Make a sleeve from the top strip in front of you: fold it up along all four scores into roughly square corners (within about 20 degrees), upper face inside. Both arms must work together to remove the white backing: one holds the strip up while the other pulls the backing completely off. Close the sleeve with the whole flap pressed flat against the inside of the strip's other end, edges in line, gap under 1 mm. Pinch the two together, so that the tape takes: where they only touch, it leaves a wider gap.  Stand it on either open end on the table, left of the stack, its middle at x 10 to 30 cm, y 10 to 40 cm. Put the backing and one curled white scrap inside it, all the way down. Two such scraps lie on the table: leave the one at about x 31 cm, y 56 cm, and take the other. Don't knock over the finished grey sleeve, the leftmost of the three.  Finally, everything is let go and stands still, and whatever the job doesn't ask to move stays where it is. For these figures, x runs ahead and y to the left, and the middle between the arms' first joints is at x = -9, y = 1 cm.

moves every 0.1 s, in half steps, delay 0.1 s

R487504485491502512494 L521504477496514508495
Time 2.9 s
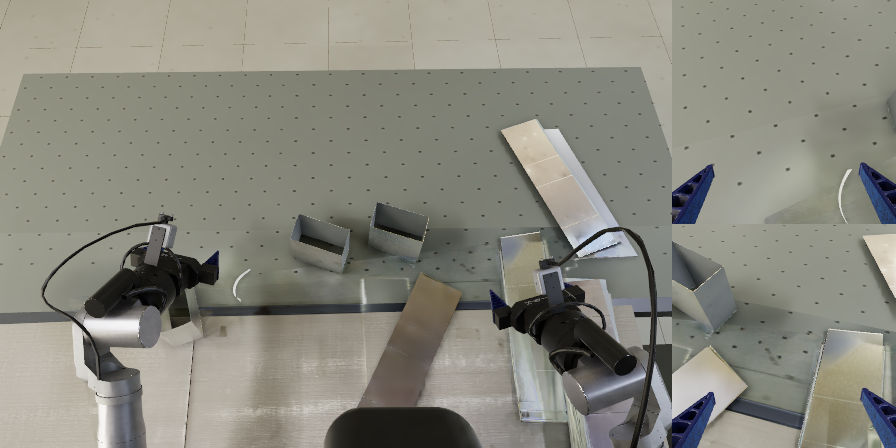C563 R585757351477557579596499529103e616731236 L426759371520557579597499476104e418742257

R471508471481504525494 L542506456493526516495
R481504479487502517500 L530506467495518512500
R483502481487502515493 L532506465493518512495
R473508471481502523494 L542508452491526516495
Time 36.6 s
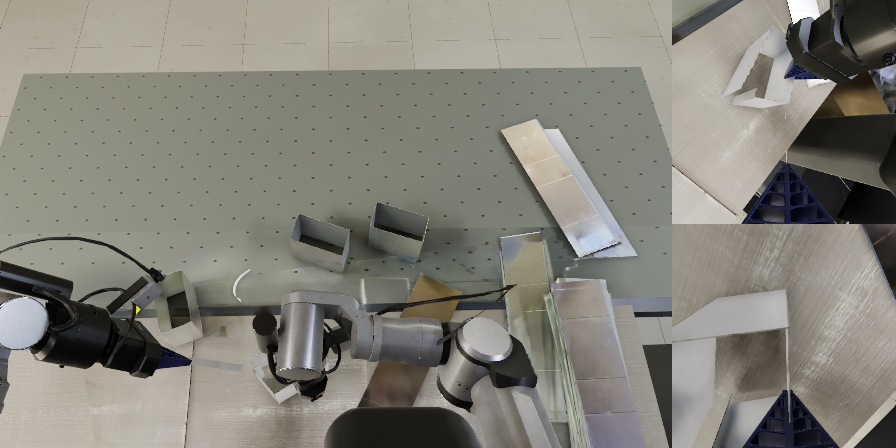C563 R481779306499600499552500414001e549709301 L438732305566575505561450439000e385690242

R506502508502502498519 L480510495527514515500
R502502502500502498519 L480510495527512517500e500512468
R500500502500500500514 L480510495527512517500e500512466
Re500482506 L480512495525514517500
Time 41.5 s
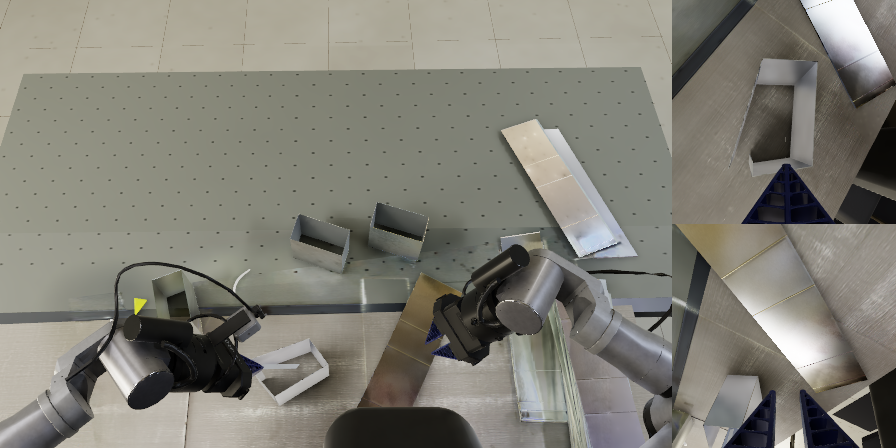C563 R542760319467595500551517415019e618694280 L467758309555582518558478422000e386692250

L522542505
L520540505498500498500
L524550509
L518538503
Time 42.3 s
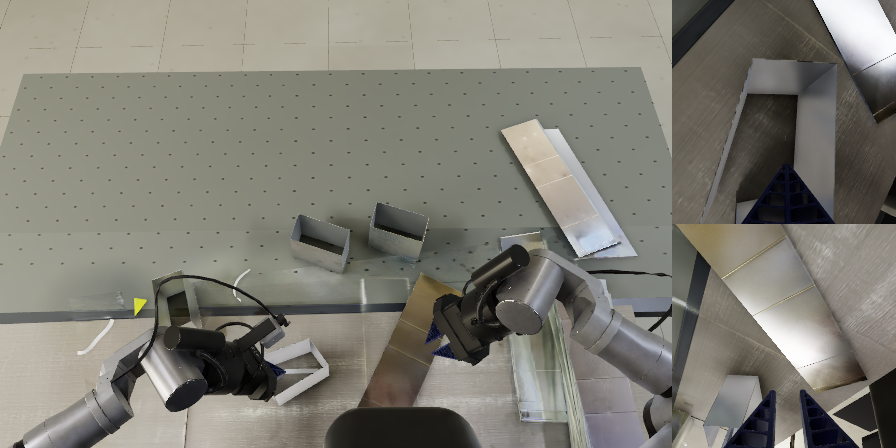C563 R542760319467595500551517415019e618694280 L474774311556581518558477422003e390707254

L500500502500500500509
hold
hold
hold
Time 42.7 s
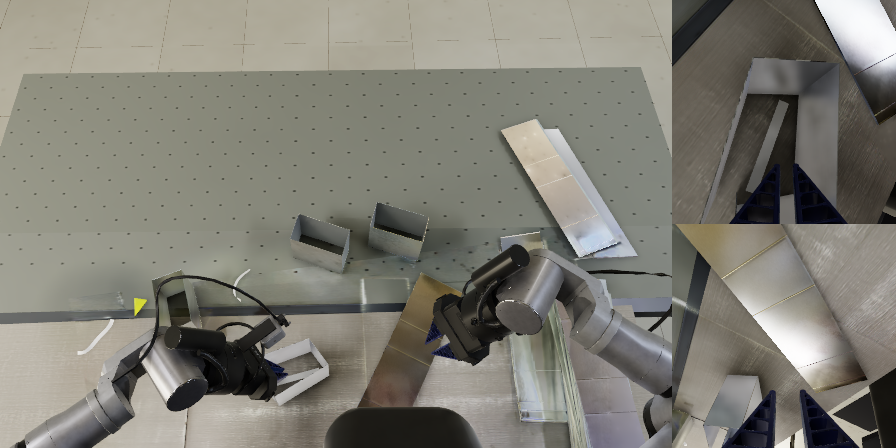C563 R542760319467595500551517415019e618694280 L474774311556581518558477422011e390707255

L500482502
L500464502500500502500
L496466502499504514506
L494478500497506522506
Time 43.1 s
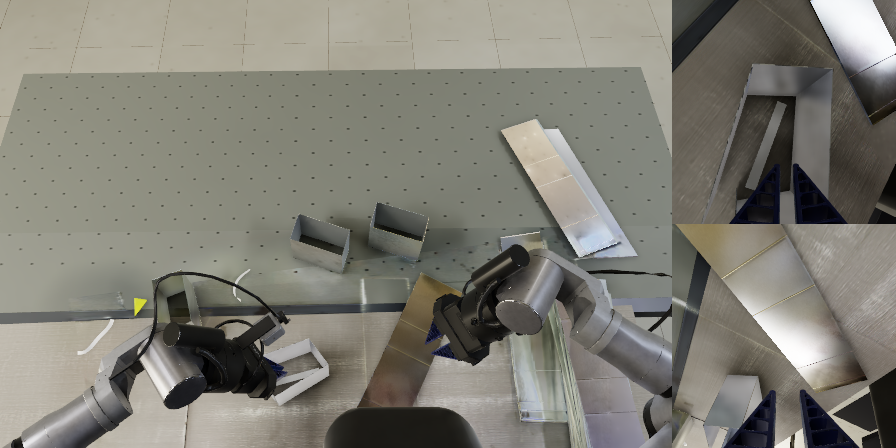C563 R542760319467595500551517415019e618694280 L474769311552584516559478422014e391706258

L496488500495508528510
L494492500492510534508
L494494502492512534511
L492494504494510534508
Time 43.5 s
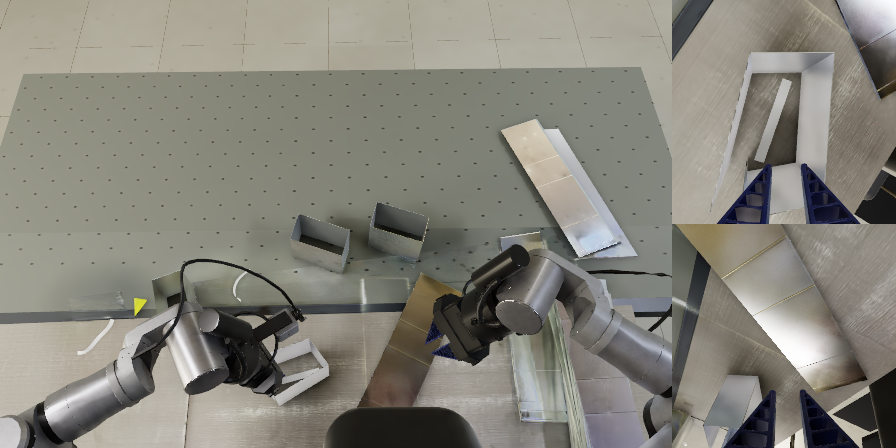C563 R542760319467595500551517415019e618694280 L472768310533594508557487419026e397705270

L492494502494510534511
L492494502492510534508
L492494502492510536511
L492494502492510536508
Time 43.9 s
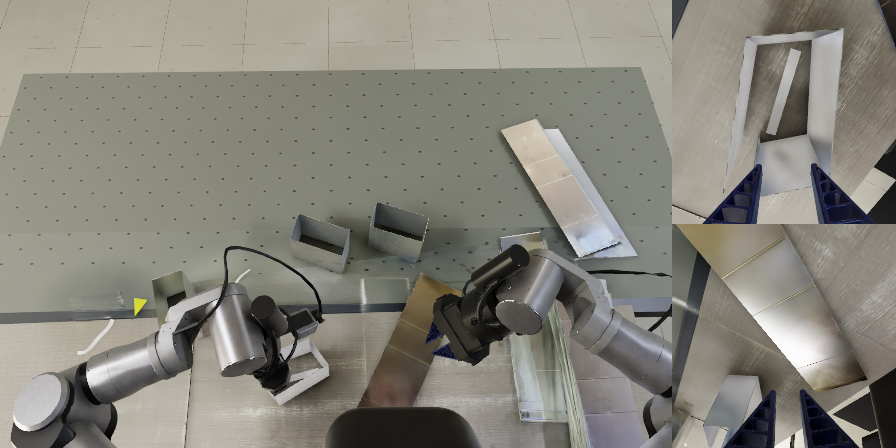C563 R542760319467595500551517415019e618694280 L470767310509600501554496416040e407704283

L496496502497506520500e532470538
Le505472512
L494500502
hold
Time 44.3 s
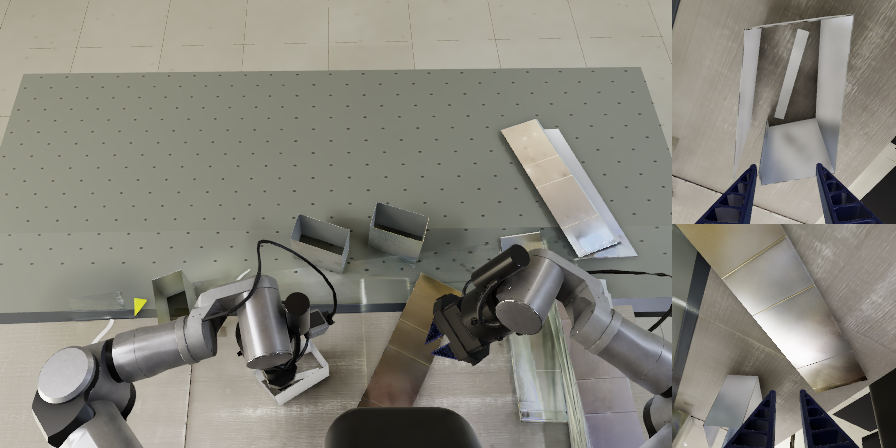C563 R542760319467595500551517415019e618694280 L469766310500600500552500414044e412701289

hold
L492502506500514500500
L483504513500530500500
L477506517500534500500
L477508517498532500500e484464495
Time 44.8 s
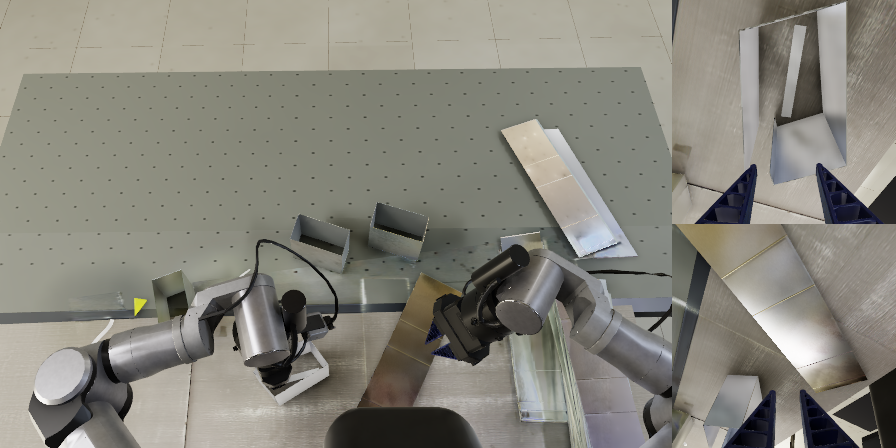C563 R542760319467595500551517415019e618694280 L467767312500600500535500406044e411700288

L479512513498526500500e486464497
L481514515502520502500
L492522506500510502500
L496522502
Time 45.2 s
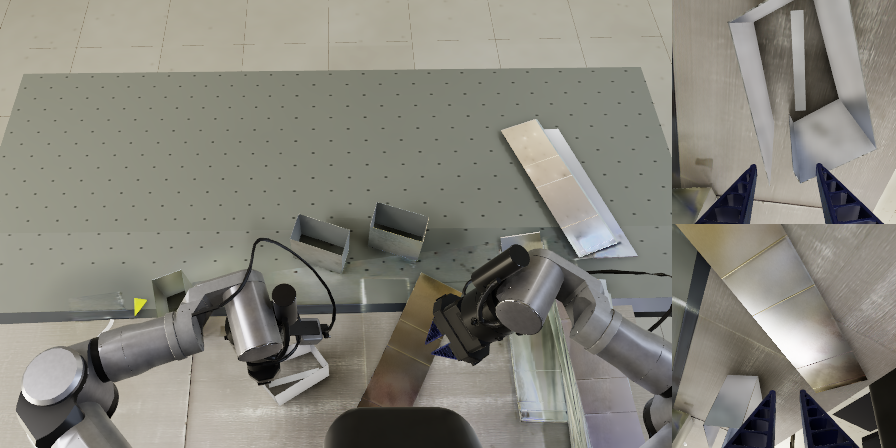C563 R542760319467595500551517415019e618694280 L464770315500600500521500402044e409696288

L498522498e498496500
L498516500e498490500
L490508500500500500491
L486502499502500500491
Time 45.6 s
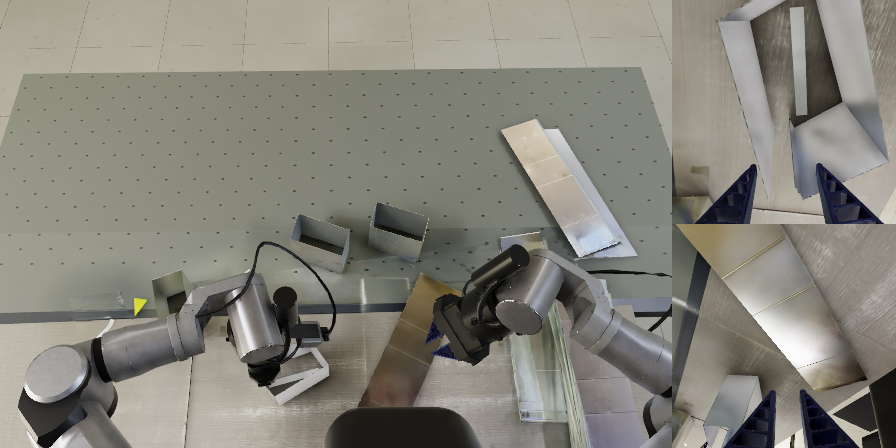C563 R542760319467595500551517415019e618694280 L464773314500600499521499402041e409696287

L484502497500500500494
L488502495
L492502498500500500476
L498500500500500500476
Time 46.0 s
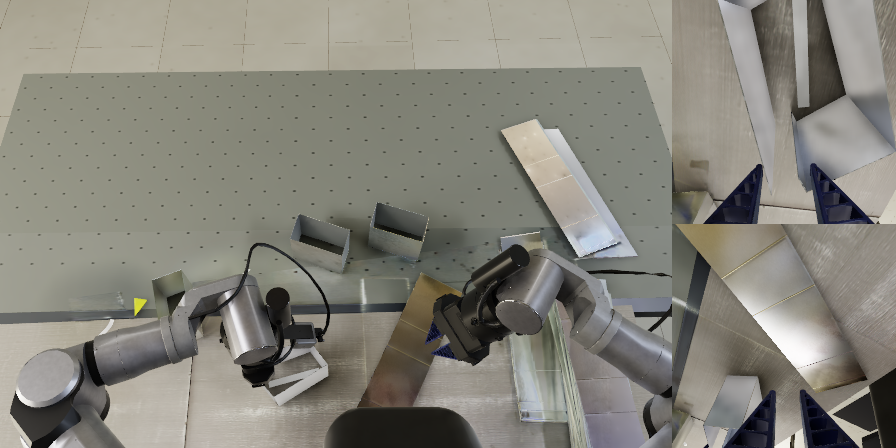C563 R542760319467595500551517415019e618694280 L461773314500600499521499402026e407696286

L498500500500500500486
hold
hold
hold
